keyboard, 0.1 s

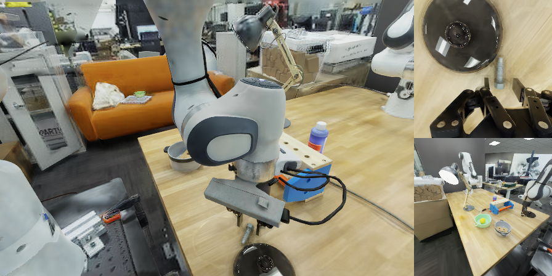R 80 430 331, -1 100 0, -86 -1 52, 44. Camera 451, -3 49 87, 100 5 0

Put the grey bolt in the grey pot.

> x39
